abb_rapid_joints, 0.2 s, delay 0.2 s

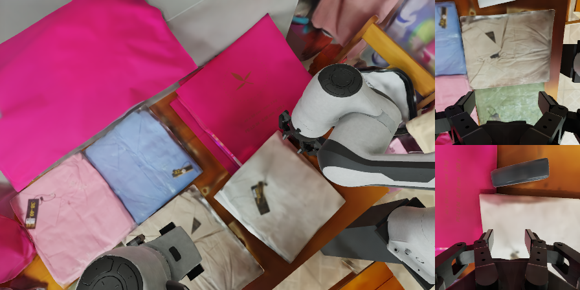R joints 10 -9 13 -148 4 139 58, 399 -137 176, 0 1 -100, -99 -12 0, 44. L joints -1 -40 0 -153 1 113 44, 336 304 308, 0 2 -100, -100 1 0, 85. Camera 311 184 968, 24 -18 -95, -59 -81 0
T_ROB_R: MoveAbsJ [9.6,-8.8,13.3,-148.0,3.8,139.1,58.2], vmax, fine, tool0;
T_ROB_R: g_MoveTo 44.2;
T_ROB_L: MoveAbsJ [-0.6,-39.6,-0.3,-152.8,0.9,113.2,44.3], vmax, fine, tool0;
T_ROB_L: g_MoveTo 84.9;

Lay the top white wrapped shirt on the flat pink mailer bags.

T_ROB_R: MoveAbsJ [11.5,8.0,16.0,-140.5,-3.7,148.0,67.2], vmax, fine, tool0;
T_ROB_R: g_MoveTo 30.2;
